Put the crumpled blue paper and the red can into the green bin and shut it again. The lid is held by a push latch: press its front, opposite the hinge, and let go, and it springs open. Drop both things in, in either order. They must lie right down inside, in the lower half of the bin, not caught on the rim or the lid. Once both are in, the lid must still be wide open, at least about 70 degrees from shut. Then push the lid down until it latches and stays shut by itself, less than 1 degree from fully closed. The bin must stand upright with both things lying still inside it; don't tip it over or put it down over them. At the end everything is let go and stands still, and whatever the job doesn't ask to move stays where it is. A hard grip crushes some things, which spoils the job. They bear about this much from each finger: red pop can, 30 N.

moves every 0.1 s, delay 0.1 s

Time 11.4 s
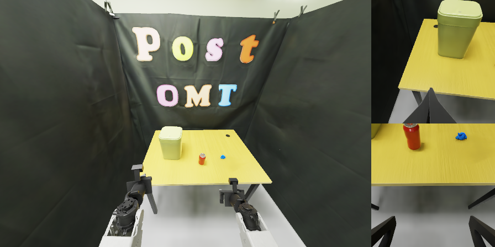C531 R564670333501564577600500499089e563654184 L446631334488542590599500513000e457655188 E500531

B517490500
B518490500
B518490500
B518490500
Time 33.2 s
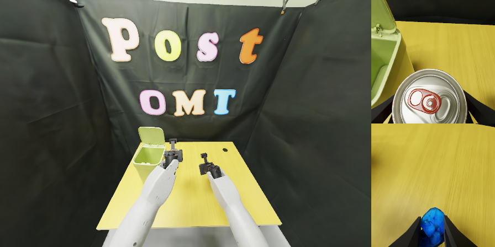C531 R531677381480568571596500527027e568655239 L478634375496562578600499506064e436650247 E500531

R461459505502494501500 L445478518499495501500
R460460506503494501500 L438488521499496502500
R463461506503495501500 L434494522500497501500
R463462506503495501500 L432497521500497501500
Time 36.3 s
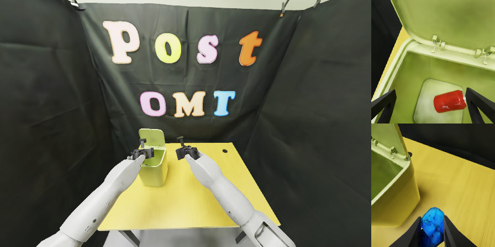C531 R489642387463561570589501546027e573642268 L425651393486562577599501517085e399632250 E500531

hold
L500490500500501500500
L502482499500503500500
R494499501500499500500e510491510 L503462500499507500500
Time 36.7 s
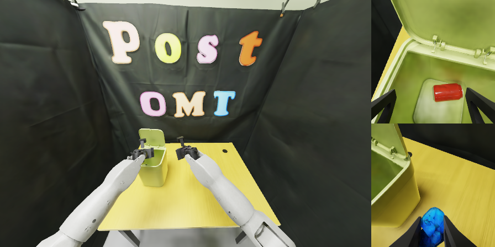C531 R489642387463561570589501546027e573642268 L425651393487563577599501516085e398631250 E500531

R488499501e510489514 L504445500498509500500e475471513
R472496504501496499500 L504431504496508500495e477466524
R460494508501496500500 L502423507494507501495
R439494506501495501500 L507424512491505501492
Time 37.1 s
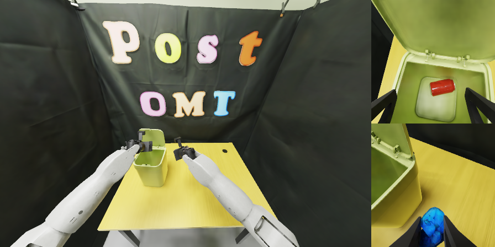C531 R484644388463562569588500548027e573638273 L427632393496568573600501505081e391622255 E500531

R423493502501493501500 L516429514489505500492e468419549
R420493502500492501500e457474528 L514441522487503501492e469406554
R426492505500493501500e459470529 L505437532485501501492e474392560
R442495509501495501500 L500438547486500501492e483389566
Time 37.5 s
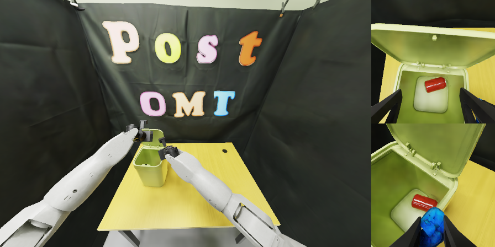C531 R455645388456562565583500556026e558632281 L433618396501574568600499499068e387610266 E500531

R456501510501497501500 L499440558487500501492e493385570
R471509501 L503447558488500499492e497388566
R484515496e496490508 L504452556489500499492e502395562
R492507496e503492507 L494454551491498501492e502406553
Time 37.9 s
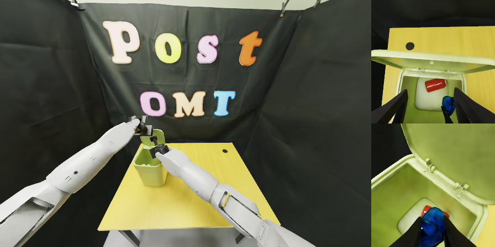C531 R441647391453561564581501559026e549625287 L435613402502577563600500498054e385599275 E500531

R499497502 L486457545492497501492e501416544
R506493508502501500540 L485459539494497501492e500426536
R503496505501501499540 L484463532496496501492e500438529
R500498501500500500531 L485467525497497501492e500450522
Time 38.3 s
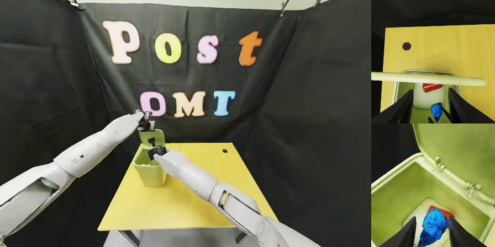C531 R439648391453561564580501559049e549624288 L437610409502581559600500497041e386588283 E500531

R499498499500500500511 L486472519498497501492e500462515
L488477513500498501492e499474509
R499498499 L493483507501499501492
R499499500 L498495501500499500492
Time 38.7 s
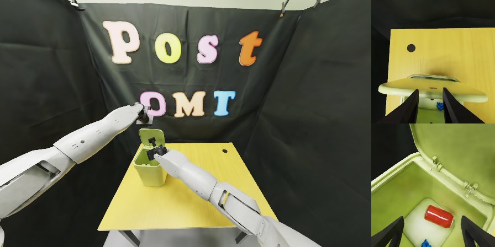C531 R440648391453561564581500559070e549624288 L433603414500582558600500499027e386578287 E500531

L500500499500500500492
L501502499500500500492
L500502499499500500492
L500501499499500501494
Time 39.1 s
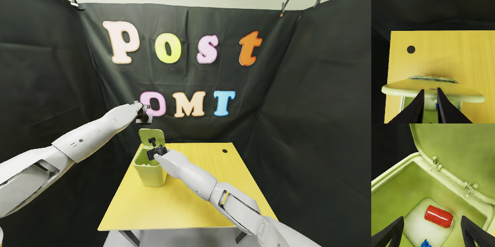C531 R440648391453561564581500559070e549624288 L433601414501581558600500500014e386577288 E500531

L500500500500500501495
L501500500500500500495
L500499500500500500495
L500499500
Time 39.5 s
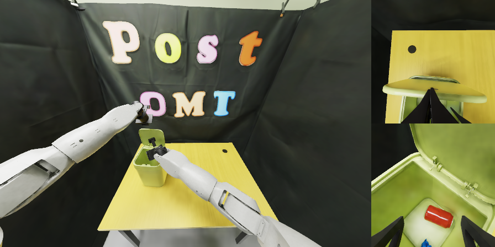C531 R440648391453561564581500559070e549624288 L433602414500582558600500500000e386577288 E500531

hold
hold
L500499500500500500506
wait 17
R500498500
hold
hold
R500498500
R500498500
hold
hold
R506494498 L501501506
R512489496 L501503512
R526482493 L502509526e515488517
R542480494500502500500e543503501 L506513536e523484525
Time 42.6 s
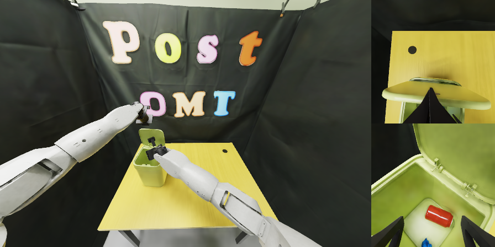C531 R441645389452561564580500560070e552625288 L432605417500582557600500500000e388577289 E500531

R556485498500504500505e551504499 L504510539
R564490502500505499505 L505507536
R566492506500507500508 L504509516
R564499503500507500506 L501512498e496490499
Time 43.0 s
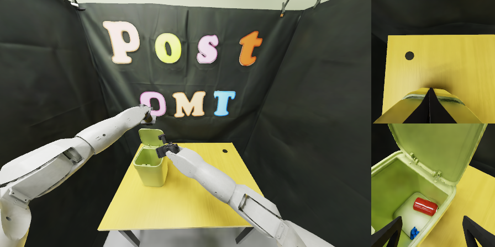C531 R462638389456560567584500555075e569627286 L434612430500582558600500500000e396575296 E500531

R563502502499507499508e548500491 L500509477e479488486
R563501502499507499506e550496493 L492498467
R562497506500507499507 L490490460
R559492507501507500505 L489495454
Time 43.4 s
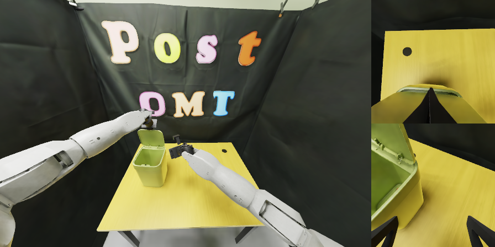C531 R486639389463562569588500547085e586629282 L435615421500582558600501499000e389573292 E500531

R542496503500505500500 L492505448
R526502499e528488499 L492510446e465490462
R510503497e521485505 L492520447e469491463
R504496500 L491525449
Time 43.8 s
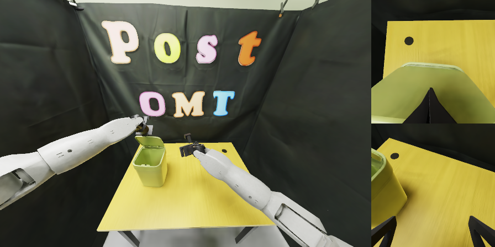C531 R501640390468563571591500541088e597628280 L433618401500582558600501499000e376572278 E500531

R505489506 L492532457499500500500
R502492503 L493541461
R500496501e510486508 L494548466499503501500
R500498500e512483510 L496550468499506500500
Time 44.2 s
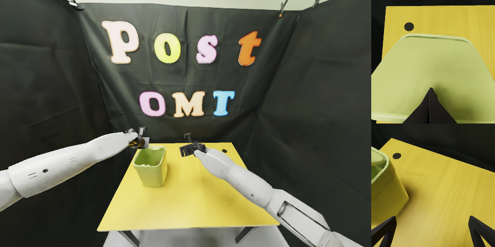C531 R501638390467562571591501542088e599625281 L430631385501582558600500499000e368573266 E500531

R503495503 L497545475499507500500
R504493504 L496540481499506500500
L497531489
R497503497e509487507 L499526493
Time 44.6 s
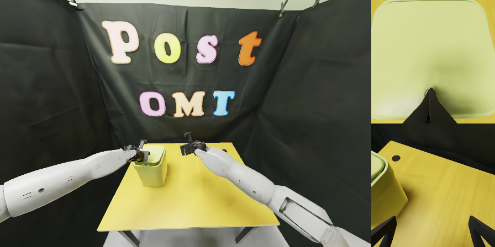C531 R502636391467561572591500541088e602622284 L430649377506582557599500489000e366577260 E500531

R499502498e510485508 L499522495
R503496503 L498522495
R505491506 L498518496e502509498
L498515495e502508498
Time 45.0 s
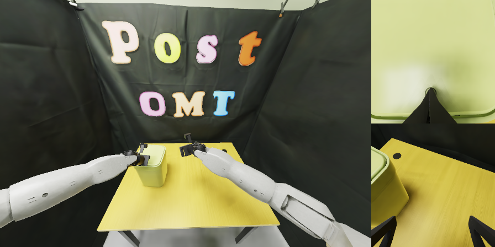C531 R502637391467561572591500542088e604619285 L430655376507581558599499489000e366579260 E500531

R497504496 L498514494
R498504497e506489505 L497511493
Re507488506 L497500493498500501514
R503495503 L497490494498500501505
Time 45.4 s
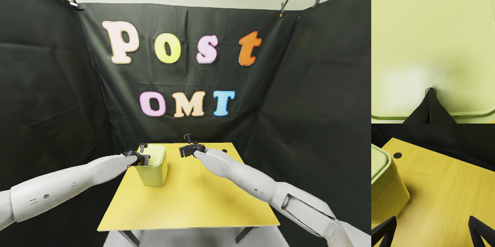C531 R500639389467562571591501542088e604618286 L431655376507580560599499489002e366580259 E500531

R503493504 L496477490499501501520
L496463488501503500517
R498503497 L496456482504505500540
R498502498e504491504 L495453479507506499540
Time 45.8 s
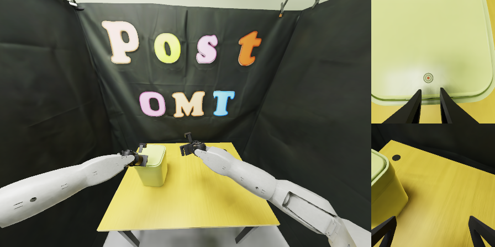C531 R502637391467561572591500542088e605616287 L430648371509581558599500486029e364576255 E500531

Re505490505 L494465481506505500540
R502496502 L493476486504503500536
R502494503 L496487495502501500523
L500492499501501500509
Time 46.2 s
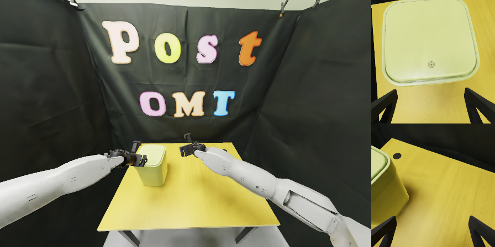C531 R501638390467561572591500542088e606615288 L428638364513578562598500480085e359571246 E500531

R499501498 L501494502
L501494503
L501494503
L501495502
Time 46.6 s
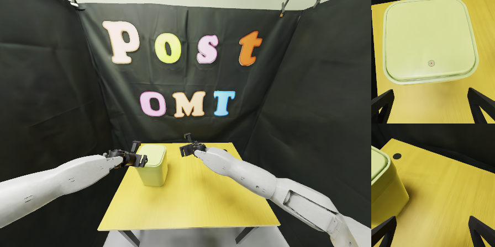C531 R501638390467561572591500542088e607615288 L428637363513578562598500479090e358570245 E500531

L501496502
L500497501
L500498501
L500498500
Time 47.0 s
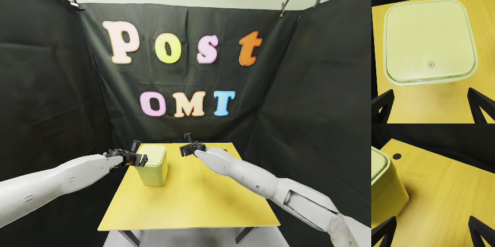C531 R501638390467561572591500542088e607614288 L428636364513577562598500479090e358570245 E500531

hold
hold
hold
hold
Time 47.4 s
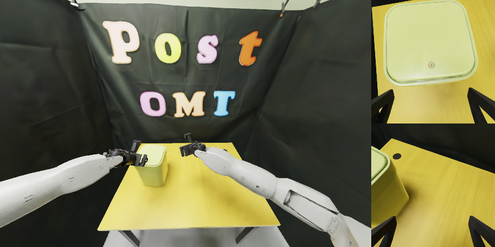C531 R501638390467561572591500542088e607614288 L428636364513577562598500479090e358570245 E500531

hold
hold
hold
hold
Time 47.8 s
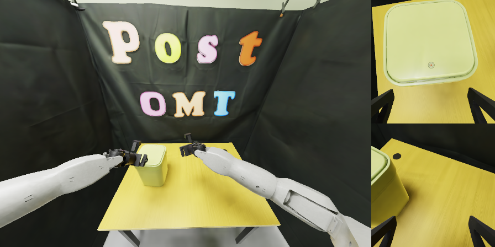C531 R502638390467561572591500542088e607614288 L428636364513577562598500479090e358570245 E500531

hold
hold
hold
hold
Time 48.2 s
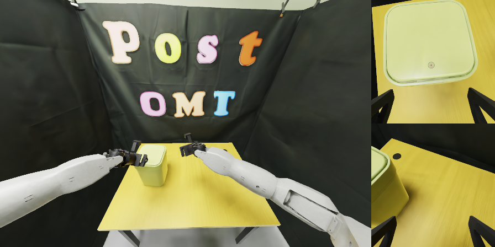C531 R502638390467561572591500542088e607614288 L428636364513577562598500479090e358570245 E500531

done
